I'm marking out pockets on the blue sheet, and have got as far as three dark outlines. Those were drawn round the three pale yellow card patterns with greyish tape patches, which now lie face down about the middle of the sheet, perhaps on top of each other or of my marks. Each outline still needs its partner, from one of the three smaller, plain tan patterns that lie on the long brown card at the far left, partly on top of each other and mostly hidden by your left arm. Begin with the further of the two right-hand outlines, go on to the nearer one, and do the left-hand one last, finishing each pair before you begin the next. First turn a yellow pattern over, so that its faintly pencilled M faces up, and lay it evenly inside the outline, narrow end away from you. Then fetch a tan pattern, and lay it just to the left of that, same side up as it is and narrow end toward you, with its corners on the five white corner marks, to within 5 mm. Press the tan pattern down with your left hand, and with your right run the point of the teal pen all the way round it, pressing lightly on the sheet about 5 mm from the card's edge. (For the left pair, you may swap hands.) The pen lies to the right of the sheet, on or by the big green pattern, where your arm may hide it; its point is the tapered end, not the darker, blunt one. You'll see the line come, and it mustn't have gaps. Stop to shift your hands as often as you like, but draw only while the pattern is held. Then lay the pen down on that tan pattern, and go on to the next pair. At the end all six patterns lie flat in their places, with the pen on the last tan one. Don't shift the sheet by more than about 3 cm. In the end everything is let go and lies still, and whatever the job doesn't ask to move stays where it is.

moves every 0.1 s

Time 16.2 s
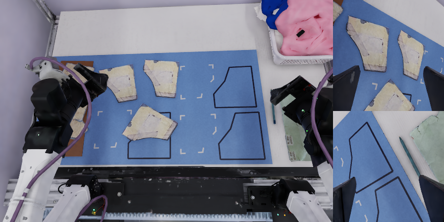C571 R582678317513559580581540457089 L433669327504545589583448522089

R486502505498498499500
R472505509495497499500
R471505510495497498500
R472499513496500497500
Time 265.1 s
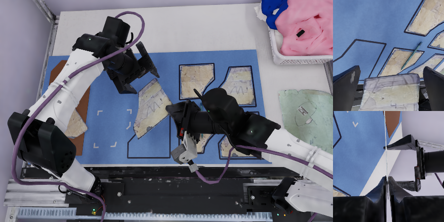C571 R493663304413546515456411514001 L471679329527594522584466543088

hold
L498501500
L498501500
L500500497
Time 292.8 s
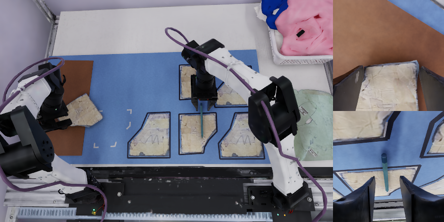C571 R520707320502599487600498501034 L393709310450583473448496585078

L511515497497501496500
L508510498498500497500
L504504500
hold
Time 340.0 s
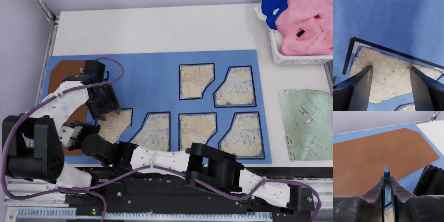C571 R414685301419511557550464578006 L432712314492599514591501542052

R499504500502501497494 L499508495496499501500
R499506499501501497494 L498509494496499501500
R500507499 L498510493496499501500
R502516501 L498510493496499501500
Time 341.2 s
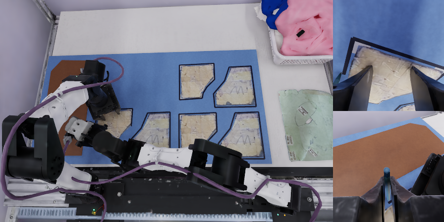C571 R418687301417510554552482583006 L432712314492599514591501542052

R513501485477494510494 L498510493496499501500
R514507484476496507494 L498510493496499501500
R515512483476498504494 L498510493496499501500
R514514481477502502494 L498510493496499501500
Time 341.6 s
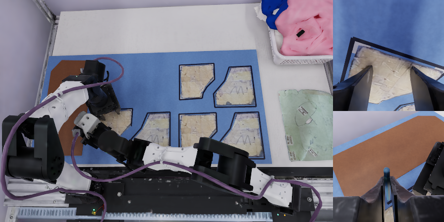C571 R420687298415511552553501585006 L432712314492599514591501542052

R514516478478505500494 L498510493496499501500
R511507480479509500494 L498510493496499501500
R509499480480511501494 L498510493496499501500
R508497478481512500494 L498510493496499501500
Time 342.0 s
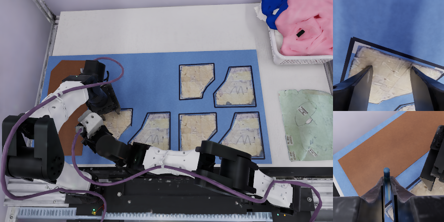C571 R421687294419516557559516579006 L432712314492599514591501542052

R507495480482513500494 L498510493496499501500
R519503493484514496494 L498510493496499501500
R531512505486515493494 L498510493496499501500
R536516513488513491494 L498510493496499501500
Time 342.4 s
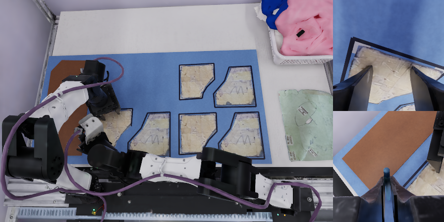C571 R422688290426525563568525569006 L432712314492599514591501542052

R541517518490513490494 L498510493496499501500
R545518523492513489494 L498510493496499501500
R546516522494511488494 L498510493496499501500
R544513517496509488494 L498510493496499501500
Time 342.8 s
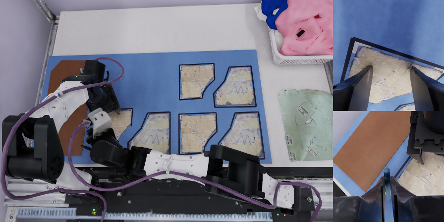C571 R429688293433531567574527562006 L432712314492599514591501542052

R536506507501502490494 L498510493496499501500
R529500499504495492494 L498510493496499501500
R528495495508491494494 L498510493496499501500
R527489493511488496494 L498510493496499501500
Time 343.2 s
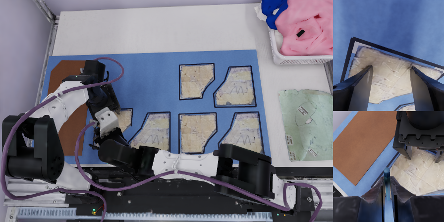C571 R436688293433532567574522564006 L432712314492599514591501542052

R528487491513485497494 L498510493496499501500
R528485490515484498494 L498510493496499501500
R522488496514485498494 L498510493496499501500
R515491503513486498494 L498510493496499501500
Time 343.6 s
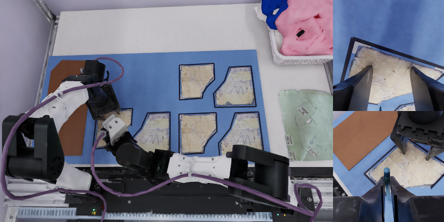C571 R442687290426527561565511575006 L432712314492599514591501542052

R509503509512488497494 L498510493496499501500
R508516512510489494494 L498510493496499501500
R510517512509490494494 L498510493496499501500
R511517511508491494494 L498510493496499501500
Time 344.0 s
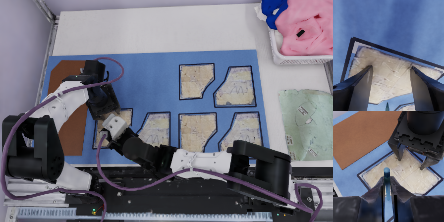C571 R443687293421522557559502581006 L432712314492599514591501542052

R515509511508493496494 L498510493496499501500
R517501511507495498494 L498510493496499501500
R521503512506497498494 L498510493496499501500
R525504514504499497494 L498510493496499501500
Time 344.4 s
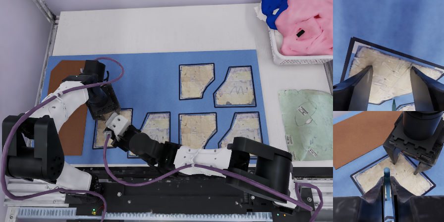C571 R445687296418518555555496583006 L432712314492599514591501542052

R529506517503502495494 L498510493496499501500
R531509519502505494494 L498510493496499501500
R532511521500507493494 L498510493496499501500
R534513522500509492494 L498510493496499501500
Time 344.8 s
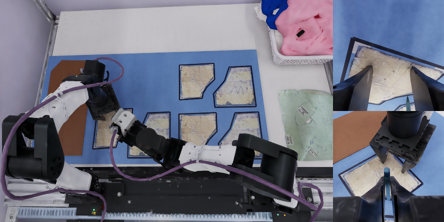C571 R450687301420518558558494581006 L432712314492599514591501542052

R534514522498510492494 L498510493496499501500
R535515522496511493494 L498510493496499501500
R525516520495509494494 L498510493496499501500
R516518519495508495494 L498510493496499501500
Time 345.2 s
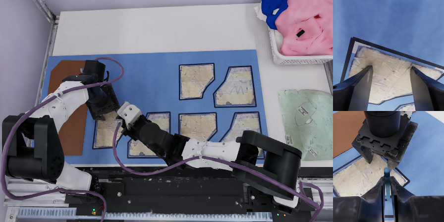C571 R453687306425519563563493577006 L432712314492599514591501542052

R510504508497504496494 L499509494496499501500
R507491500498502497494 L499507495497499500500
R505481494499500498494 L499506496497499500500
R504477492500499499494 L499506496
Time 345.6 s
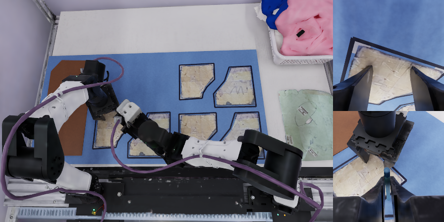C571 R454687307426522564564492576006 L432712314492599514591501542052

R511460490 L500491502503499500500
R515443486 L501477508509499499500
R514444489501500504494 L501477507509499499500
R511454494502500506494 L501478507508499499500
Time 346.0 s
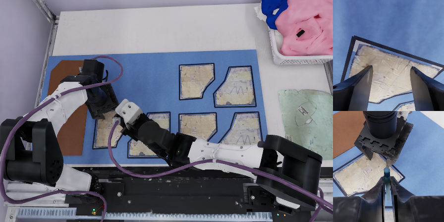C571 R457677303426522563563492577006 L432710315492598517591500542052

R507475499501501504494 L500485505506499499500
R505493500 L500491502503499499500
R504495501 L500492502
R504493500 L501492502
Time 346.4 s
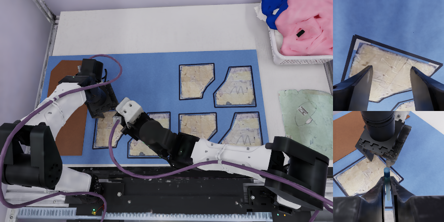C571 R457675303426522564564492577006 L432709315493598519591499542052

R503492500 L500492502
R503492500 L500493502
R503492500 L500496501
R503493500
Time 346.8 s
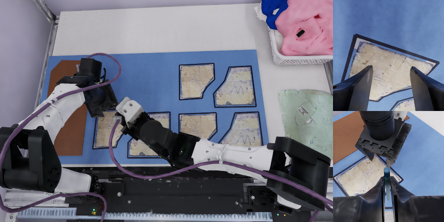C571 R458673303426521564564492577006 L432707316493597522591497542052

R502496500
hold
R501505500
R500506499
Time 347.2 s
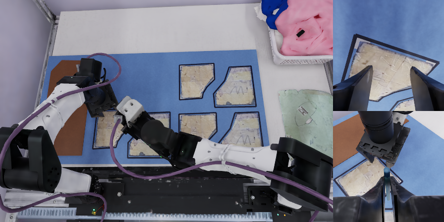C571 R458671303426520564564492577006 L432707316493597522591497542052

R500505499
R500504500
R500503500
R500503500
R499502500
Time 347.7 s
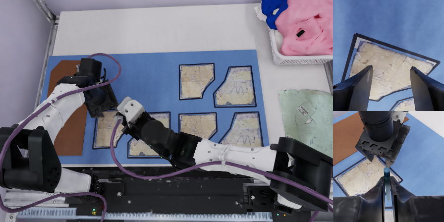C571 R458672303426520564564492577006 L432707316493597521591498542052

hold
hold
R498495502493504501494 L501492503503500500500
R497489504487508503494 L501484505506500500500
R495488506481512504494 L501484505506500500500
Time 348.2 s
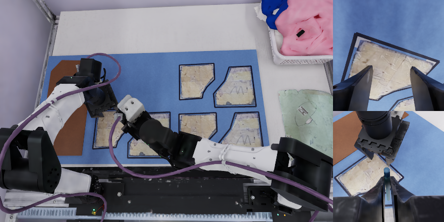C571 R458672303428524565567498575006 L432706316493597522591497542052

R494487508478515505494 L500486505506500500500
R496496508476516504494 L500491504504500500500
R498510507474517502494 L500496503
R499522506473517500494 L500497502
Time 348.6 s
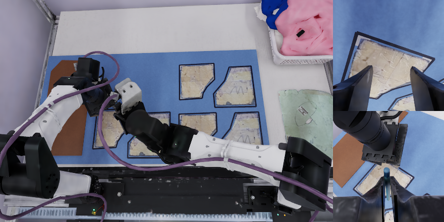C571 R455665305434531569575518563006 L432704316493597525591496542052

R500527506472517499494 L500497503
R501526507472517500494 L498493502501500500537
R502523509473518501494 L496489501501500500537
R503522510473518501494 L491484499501500500526
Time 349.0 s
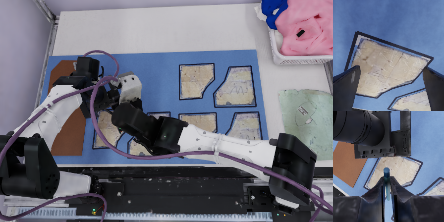C571 R453669306443546568582534545006 L432703317493596526591495542088

R502523509473518501494 L488481496
R502526507473518500494 L482480493498501500500
R502528506473517500494 L477479492497501501500
R502530503472516501494 L476480490496502501500
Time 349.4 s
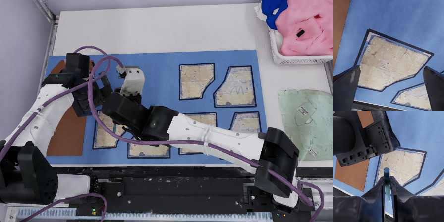C571 R451672309453559565586546521006 L428696316493596527590495544088

R502530503472515501494 L476481488496503501500
R502530502471515501494 L476481486495504501500
R501530502471515502494 L476481487495504500500
R502532500471516502494 L478482488496504500500
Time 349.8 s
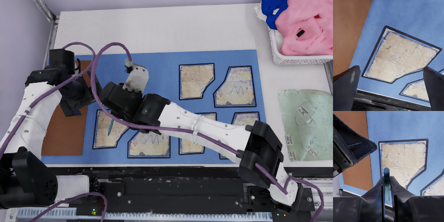C571 R450678312459572556585552497006 L421690314492597524590496544088

R503534499471516502494 L479484487496503500500
R502535499471515501494 L483486488496504500500
R501535499471515502494 L486488490496504500500
R501536499471515502494 L491493492497504500500
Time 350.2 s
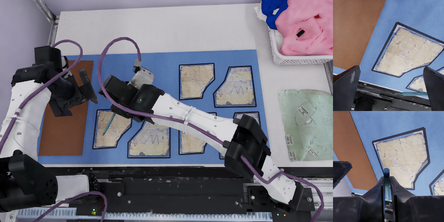C571 R449685314463582544581552471006 L416685312492597522590497544088

R502538499471515502494 L495497494497503500500
R501540498472515502494 L497500495498502500500
R501538497474514502494 L497500497
R501533496477511501494 L497500498
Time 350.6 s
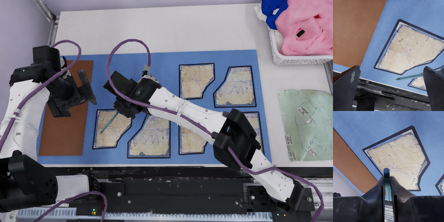C571 R448696316465589530573545449006 L416685311492597521590498543088

R501527495482508501494 L497500498
R501521496486506501494 L497500499
R502519496489504500494 L498500499
R503519497491503499494
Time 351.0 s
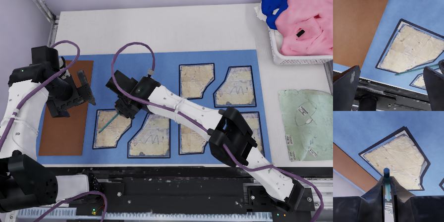C571 R447699316465591523568542440006 L415685311492598521591498542088

R504522498491502498494
R504523498492502498494
R503522499492502499494
R503520499493502499494
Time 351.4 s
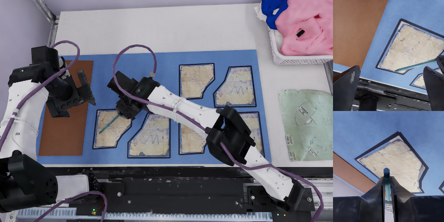C571 R447702316465591520567539437006 L415685311492598521591498542088

R503518499494501499494
R504517498495501498494
R505517497495500497494
R506517497495500497494
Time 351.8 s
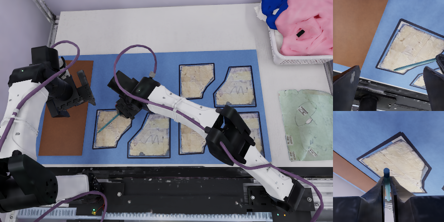C571 R446703316464591520565540436006 L415685311492598521591498542088

R506517497495500497494
R506517497495500497494
R506516497496500497494
R505511497497500497494
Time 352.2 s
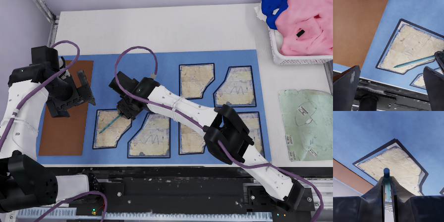C571 R447706316465592517566537435006 L415685311492598521591498542088

R504505497
R502500498
R501498498
R501497499
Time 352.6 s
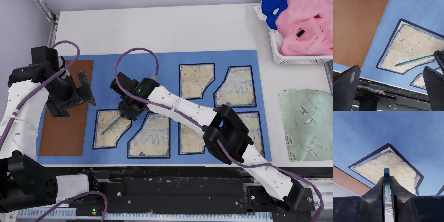C571 R448708316467593516566535434006 L415685311492598521591498542088

R500497500
R500497500
R499496501
R498496501
R498496501
R498496501
R498496501
R498496501
R498496501
R498496501
R498496501
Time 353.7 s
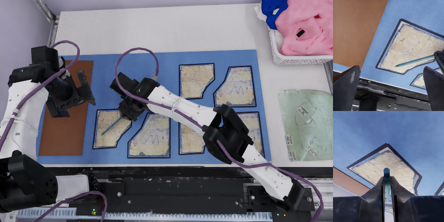C571 R448708315467593515567534434006 L415685311492598521591498542088

R499497501
R499498501
R499498501
hold
R499502500
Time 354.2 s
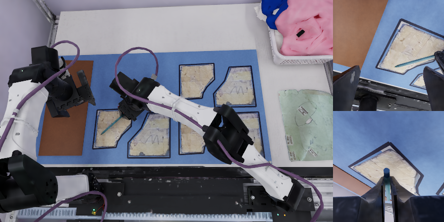C571 R448707316467593516566535434006 L415685311492598521591498542088

R500508500499500499494
R501511499
R501513500
R501514499
R501514499
R501514499498500498514
R501514499498500498513
R501514499498500498512
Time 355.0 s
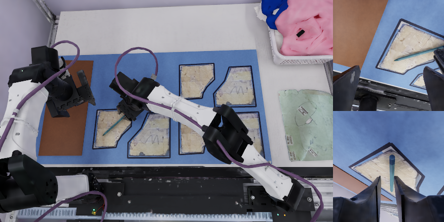C571 R448708316467593516566535434018 L415685311492598521591498542088

R502511499
R501506499
hold
hold
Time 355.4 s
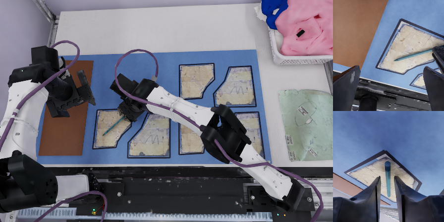C571 R448710316468594515567533434018 L415685311492598521591498542088

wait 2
R500491500
R500483500
R501472500
R503466499
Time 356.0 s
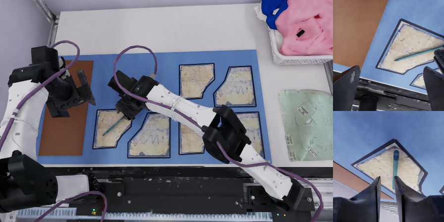C571 R447704316466593516566536434018 L415685311492598521591498542088

R517465496499500498540
R530467494499500497540
R545467490498500497540
R551451491500499500532
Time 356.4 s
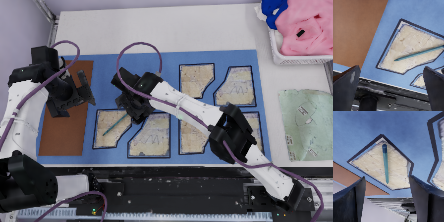C571 R455701314471595512567529432068 L415685311492598521591498542088

R544440494503499504527
R535441495505497506513
R521461495505497505500
R511481495503496502500
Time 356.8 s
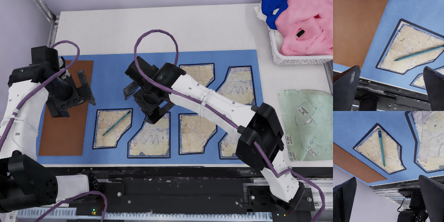C571 R465686314468593515565533432088 L415685311492598521591498542088

R504493497502497501500
R502496498502497501500
R502496498502497501500
R502496498502497501500
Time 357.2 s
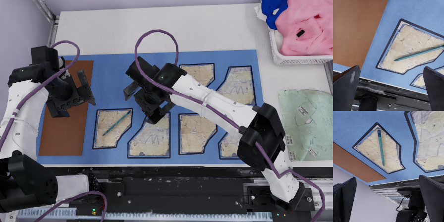C571 R465686313468594515566533432088 L415685311492598521591498542088

R502494498502498501500
R501491499
R500489500
R500490500
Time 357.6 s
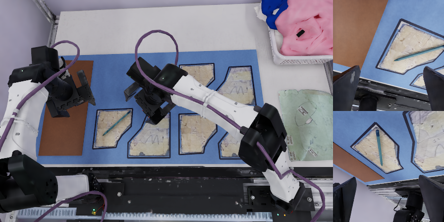C571 R466685313467593515567534434088 L415685311492598521591498542088

R500494500
hold
R500504500
R500505499
R500504500
R500504500
R500504500
R500504500
R500504500
R500504500
R500504500
R500504500
R500504500
R500504500
R500503500
R500503500
R500503500
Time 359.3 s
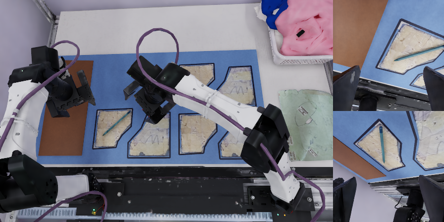C571 R466684313466593516566536434088 L415685311492598521591498542088

R500503500
hold
hold
hold
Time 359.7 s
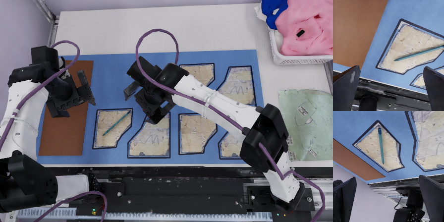C571 R466685313466593516566535434088 L415685311492598521591498542088

hold
hold
hold
hold
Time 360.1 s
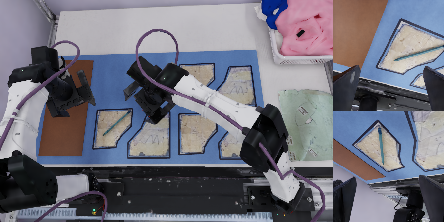C571 R466685313466593516566535434088 L415685311492598521591498542088

done
